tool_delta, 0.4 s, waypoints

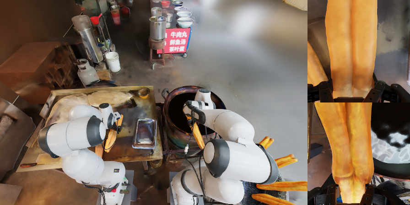R 323 925 490, 2 98 -18, 94 4 33, 47. L -349 1049 493, -2 100 -10, 99 1 -14, 71. Camera 1156, 0 78 62, 100 0 0

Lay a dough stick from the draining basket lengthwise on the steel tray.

R598372510503479523501 L500500500500500500499
